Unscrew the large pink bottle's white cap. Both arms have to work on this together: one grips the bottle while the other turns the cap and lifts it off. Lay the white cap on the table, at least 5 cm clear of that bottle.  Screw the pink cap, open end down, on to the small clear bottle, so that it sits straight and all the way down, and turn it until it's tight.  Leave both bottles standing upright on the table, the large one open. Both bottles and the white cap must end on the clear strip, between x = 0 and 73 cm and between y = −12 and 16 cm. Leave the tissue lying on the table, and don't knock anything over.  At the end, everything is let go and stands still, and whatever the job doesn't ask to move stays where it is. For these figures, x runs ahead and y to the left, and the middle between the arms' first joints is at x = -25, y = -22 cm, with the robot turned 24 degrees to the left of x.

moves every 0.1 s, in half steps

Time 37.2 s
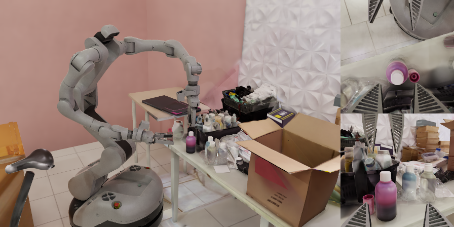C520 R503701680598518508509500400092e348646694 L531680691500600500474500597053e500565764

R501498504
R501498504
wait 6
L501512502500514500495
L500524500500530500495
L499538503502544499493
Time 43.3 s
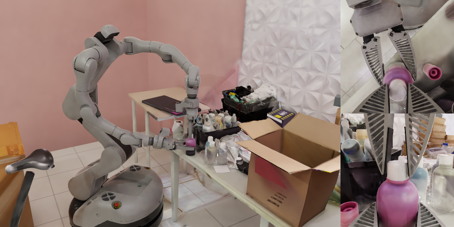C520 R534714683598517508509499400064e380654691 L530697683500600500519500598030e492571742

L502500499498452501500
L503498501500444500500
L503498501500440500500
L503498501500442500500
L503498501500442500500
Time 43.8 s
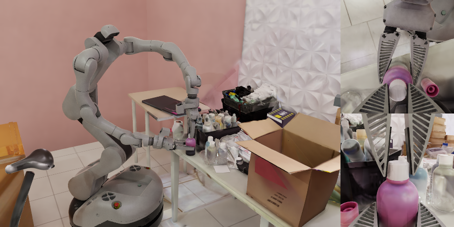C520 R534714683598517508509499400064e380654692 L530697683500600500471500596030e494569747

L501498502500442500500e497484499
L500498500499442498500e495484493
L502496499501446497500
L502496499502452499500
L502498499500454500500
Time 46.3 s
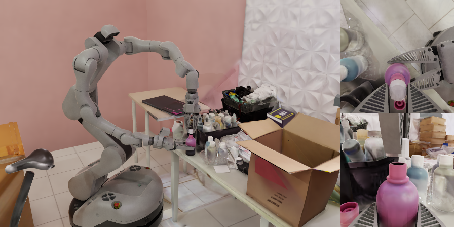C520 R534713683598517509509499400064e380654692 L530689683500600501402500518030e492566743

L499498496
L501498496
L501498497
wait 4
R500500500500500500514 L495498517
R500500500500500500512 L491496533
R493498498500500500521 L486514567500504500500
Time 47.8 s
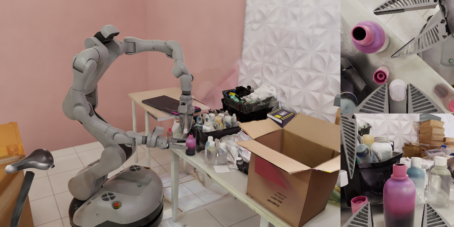C520 R522711684598516509509499400083e371653693 L523701710501600500404501529030e502569772

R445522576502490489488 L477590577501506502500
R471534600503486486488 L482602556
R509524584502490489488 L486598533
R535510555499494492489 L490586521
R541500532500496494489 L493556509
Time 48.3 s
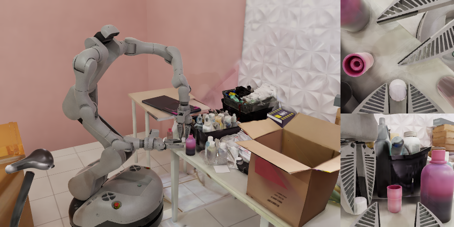C520 R519718701598508516516500401058e379653694 L520721720500600500405500530030e502580778

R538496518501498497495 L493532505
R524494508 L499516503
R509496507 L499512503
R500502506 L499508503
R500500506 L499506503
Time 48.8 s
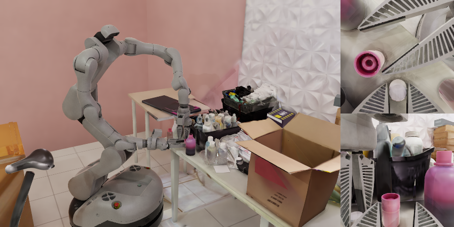C520 R523717702598507517517500401055e384653694 L520724720500600500405500530030e502582777

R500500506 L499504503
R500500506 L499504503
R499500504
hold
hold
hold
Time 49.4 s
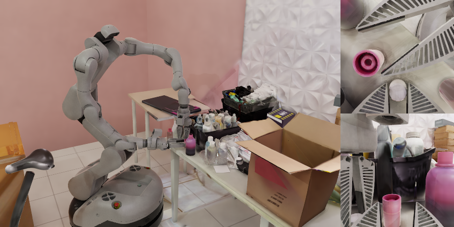C520 R523717703598507517517500401055e384653694 L520725721500600500405500530030e502582777

hold
L500502500500502500514
L500500500500502500505
hold
hold
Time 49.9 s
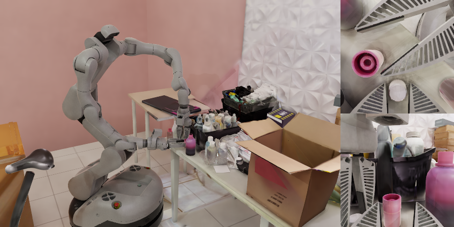C520 R523717703598507517517500401055e384653694 L520725721500600500405500531035e502582777

hold
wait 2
L500494500500500500505
L500488500500500500505
L501464502
L503442501
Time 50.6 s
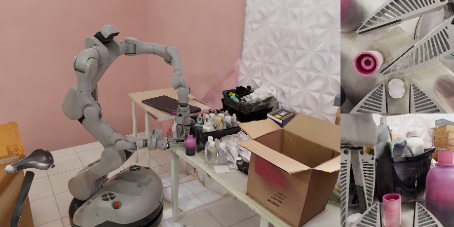C520 R523717703598507517517500401055e384653694 L519721721500600500405500532038e502579778

R501502504 L497414503
R505502507 L491396505499502498500
R517500513 L474396511499504498505
R527496516499500498500 L459402517499506498505
R529494511499500496496 L446410522499508498506
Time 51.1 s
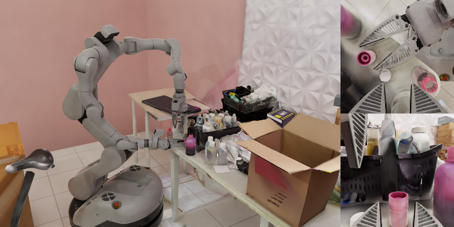C520 R525719706598508518518500402054e388653694 L511698723499600500406499535042e501565787

R527494503 L444412522499510498505
R518492498 L449420523499510498506
R509492497e501502496 L454426521499508498500
R505494496 L465444515
R506496487 L474458511500504500500e485456512
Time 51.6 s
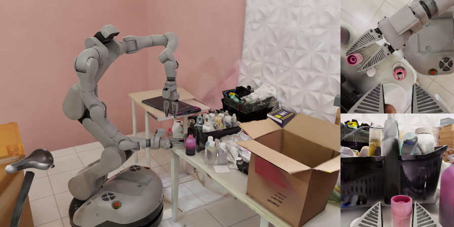C520 R528719708598507519519499402051e391653693 L498682728499600500409499542048e498556795

R504496488500502500494 L489478506e491466503
R505498490500502500494 L505486496
R499502492501502502488 L503496497
R500500494500502500488
R501500496500502500488
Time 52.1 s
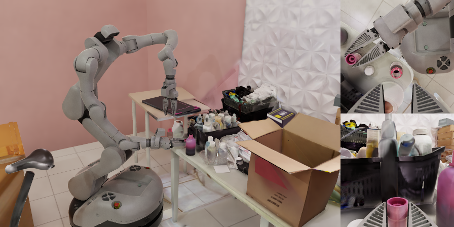C520 R528718707598507518518499402033e391653693 L497680729500600500410500543048e497552795

R501502497500500500488 L503500497
R502502499500500500488
R500502500500500500494
R500502500501500502494
R500502500501500502494
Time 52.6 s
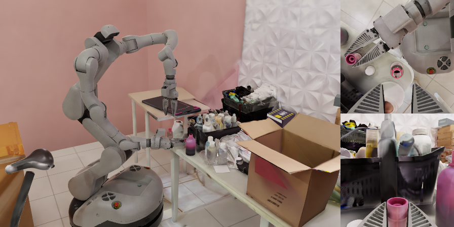C520 R528718707598507518518499402033e392653693 L497680729500600500410500543048e497552795

R498502501500500500504
hold
hold
hold
hold
R502486499
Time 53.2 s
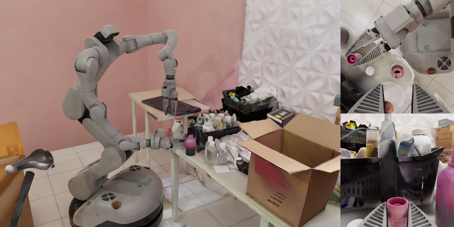C520 R528717707598506518518499402033e390653693 L498680728500600500410500543048e497552795

R502470499
R491452505484498497500
R484446508468496493500
R475456518443490485500
R468466524427488480500
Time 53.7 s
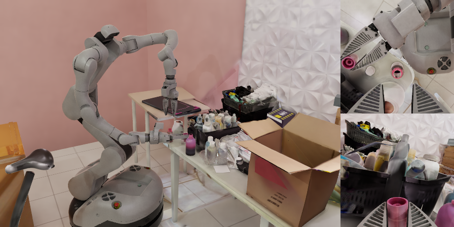C520 R526707709598504520520469407033e377654692 L498680728500600500410500543048e497552795

R468472522417488477500
R468474522415486476500
R467476521414488474500
R467476521413490472500
R468478522415490471500
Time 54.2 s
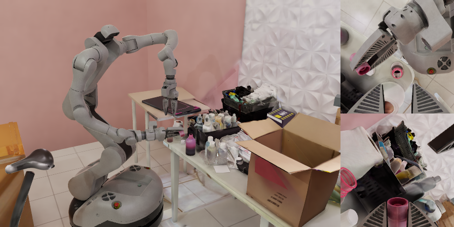C520 R518702715596501529514410458033e367654684 L498680728500600500410500543048e497552795

R469478520416492469500
R470478517417492466500
R470478517417492466500
R470478517419492464500
R471478519420492461500
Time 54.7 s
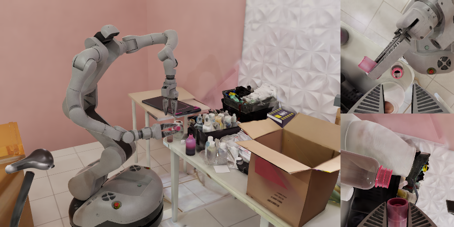C520 R510699721592498538486406530033e360653678 L498680728500600500410500543048e497552795

R473480518422494460500
R475480518424496462500
R476482517426496461500
R476482517427496458500
R476484517429496458500
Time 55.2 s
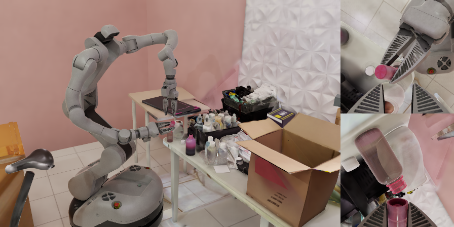C520 R504697725589496545458455579033e359653674 L498680728500600500410500543048e497552795

R475484520431494457500
R482486519442496464500
R487488517455496470500
R499492515476498481500e518504474
R508494510493500492500e522504473
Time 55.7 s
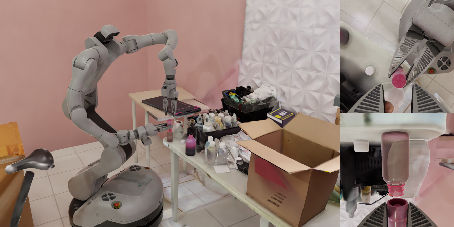C520 R500698730586495550450499586033e362653671 L498680728500600500410500543048e497552795

R510490503
R506486500
R501488504
R499490504
R499490504
R501490502
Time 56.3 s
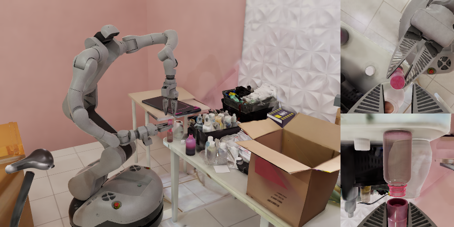C520 R501697729586494550450500586033e363654669 L498680728500600500410500543048e497552795

R501492502
R500496500
hold
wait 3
R498504501
R500510500
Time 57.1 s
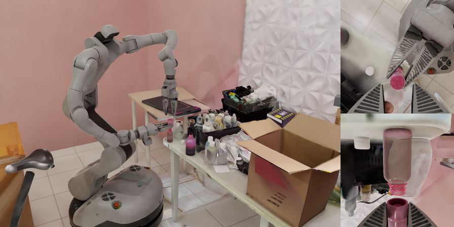C520 R501697729586494550450500587033e364654669 L498680728500600500410500543048e497552795

R500510500
R501504502e515500477
R501504502e518500472
R507508489
R507504491
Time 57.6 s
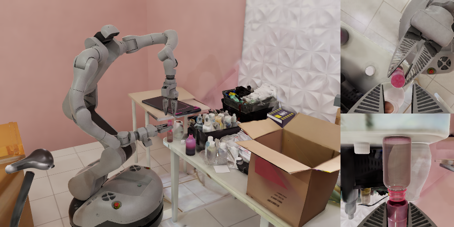C520 R501700729586494550450500586033e367654666 L498680728500600500410500543048e497552795

R502506499
R501506502e516500486
R501508502e519500482
R508506493
R506504494
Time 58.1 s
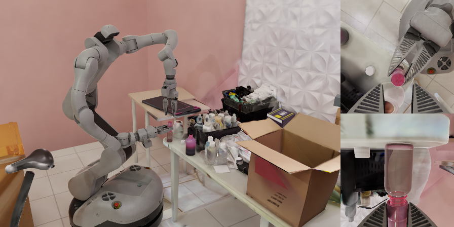C520 R501702729586494550450500586033e369654665 L498680728500600500410500543048e497552795

hold
hold
hold
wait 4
R500498500500500500514 L500506500
R500500500500500500508 L500512500
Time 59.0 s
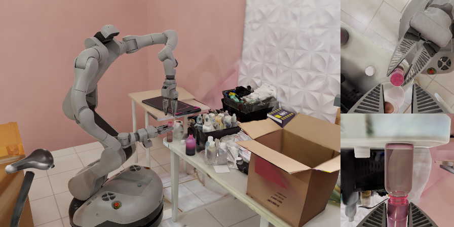C520 R501701729586493550450500586039e370654664 L498680728500600500410500543048e497552795

R500504500498500501516 L500518500
R500508500498500501511e515500488 L501522502e500492487
R500522500494500506512e506496470 L499526504e501488485
R506530494490500512506 L506518498
R506542494485500524500 L504530499
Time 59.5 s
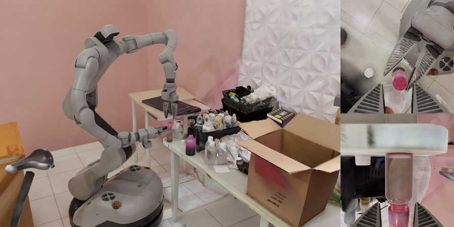C520 R502706730586501550450500586055e370653659 L498686728500600499410500543048e498553792

R501550497482500532500 L499546503
R495552498479498531500 L497550503e508514480
R497546497482500528500e504482445 L497546503e505508479
R500534494487500522500e514486457 L499530498
R506520494488498515500 L500522500
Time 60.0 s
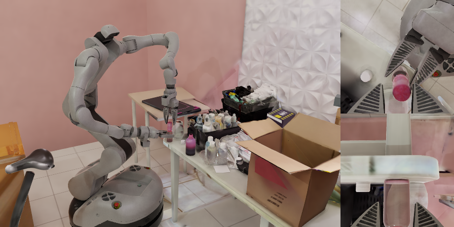C520 R501716730583528549449500586056e368650648 L498695728500600499410500543048e500556789

R506510494492500507493 L495516504
R502502495497502503493 L498508505
R501500496500500500486 L501502504
R501502496500500500486
R501502497500500500486
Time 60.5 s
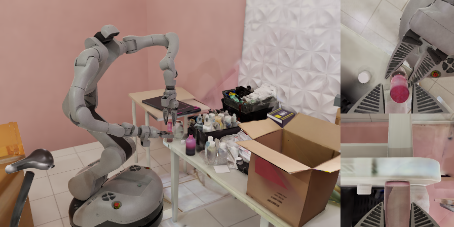C520 R501717730582530549449500586042e368649647 L498697728500600500410500543048e500557788

R501502497498500501486
R501502497498500501493
R501502497500500500493
R501500497500500500493
hold
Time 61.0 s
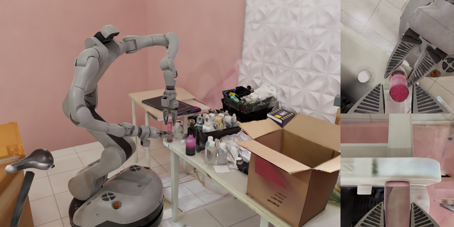C520 R501717730582531549449500586042e368649647 L498697728500600500410500543048e500557788

hold
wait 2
L498500501
L496502499
L496502499499498498495
L494502502500500500495
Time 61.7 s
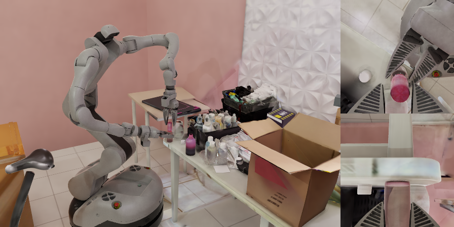C520 R501717730582531549449500586042e368649647 L498697728501600499409501542045e500557788

L494502502501500502491e499494496
L496500501500500500491
L501498496499500498491
L497500499500500500491
L496500501501500502491
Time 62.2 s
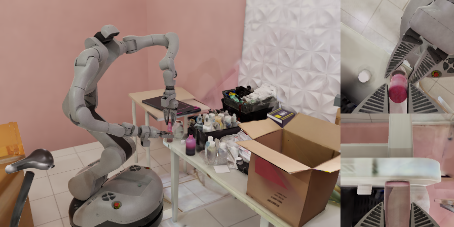C520 R501717730582531549449500586042e368649647 L498697728501600499409501542031e500557788

L496500501500500500491
L498500501500500500495
L498500501500500500495
L498504501501510502495
L498504501500520500505
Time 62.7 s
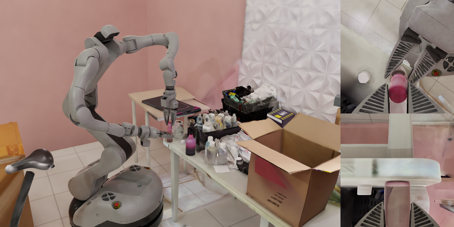C520 R501717730582531549449500586042e368649647 L498697728501600500411501546031e500556788

L497500499500532500500
L498494501500538500500
L497490499500542500500
L497488499500544500500
L497492499500544500500
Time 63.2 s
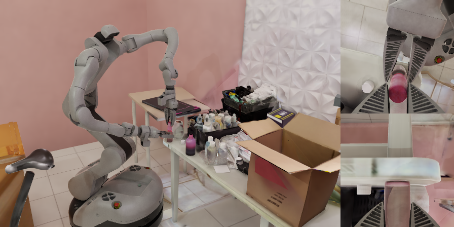C520 R501717730582531549449500586042e368649647 L498696729501600499432501574031e498549785

L497496499500544500500
L497498499500544500500
L497498499501544502500
L498498501501544502500e496492499
L498498501500544500500e498494501
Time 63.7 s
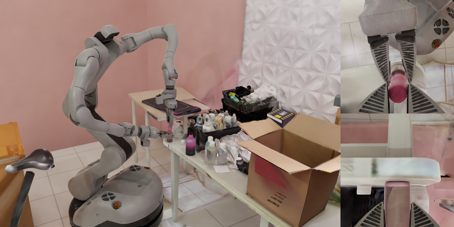C520 R501717730582531549449500586042e368649647 L498696728500600499466501594031e497545783

L498500501500544500500
L498500501500544500500
L498500501500544500500
L500500500501544502500
L501500502501544502500
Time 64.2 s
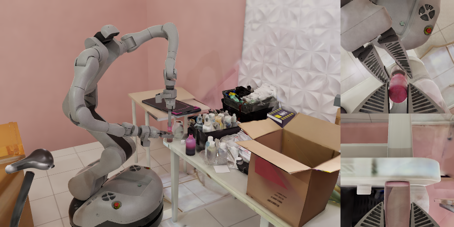C520 R501717730582531549449500586042e368649647 L497696728500600499504501600031e496543781

L501500502500544500500
L501500502500544500500
L501502502500544500500e501502496
L501502502500544500500e502504495
L500500500500500500500
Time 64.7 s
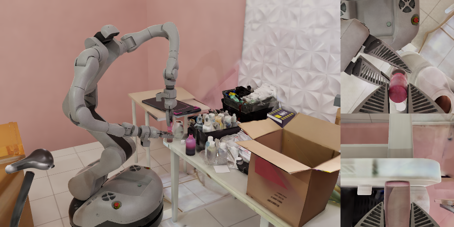C520 R501717730582531549449500586042e368649647 L498696728500600499537501593031e496542779

L500500500500500500500
L500500500500508500500
L500496500500508500500
L499496498
hold
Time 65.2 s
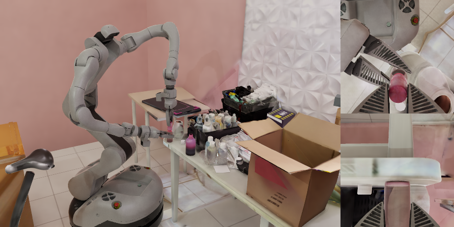C520 R501717730582531548449500586042e368649647 L498696728500600499539501592031e495542779

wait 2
L500498500500510500500
L501498502500520500500
L501498502500532500500
L501500502500538500500
L501500502500540500500
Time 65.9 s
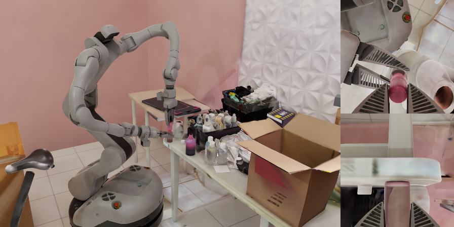C520 R501717730582531548449500586042e368649647 L498695728500600499560501580031e495541777

L501500502500542500500
L503500501500544500500
L503500501500544500500
L503500501500544500500e503506497
L503504501502544499500e503508497
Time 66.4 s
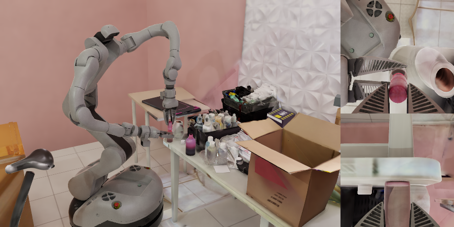C520 R501717730582531548449500586042e368649647 L498695728500600499586501551031e495540774

L501506502502542499500
L501504502500542500500
L503504501500544500500
L502504499500544500500
L500504500499544498500
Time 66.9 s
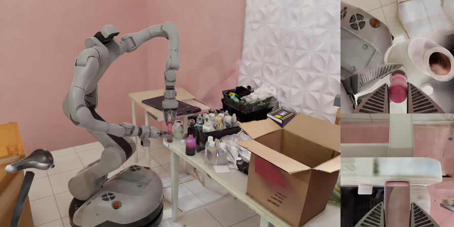C520 R501717730582531548449500586042e368649647 L498697728499600499599501515031e495541772

L500502500499544498500
L500500500502542499500
L500500500502542499500
L500500500500544500500e499498503
L500498500500544500500e499496504
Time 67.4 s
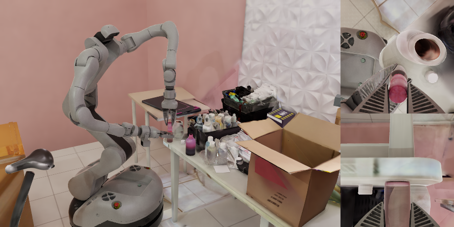C520 R501717729582531548449500586042e368649647 L498697728500600500597500476031e494540771

L500498500500542500500
L500498500500542500500
L499498498500544500500
L499498498500544500500
L499500498500544500500
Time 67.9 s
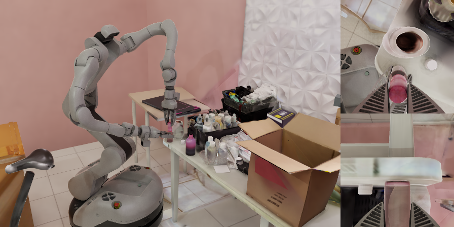C520 R501717729582531548449500586042e368649647 L498697729500600500581500441031e493538769

L499500498500544500500
L499498498498526501500
L499498496498508501500
hold
hold
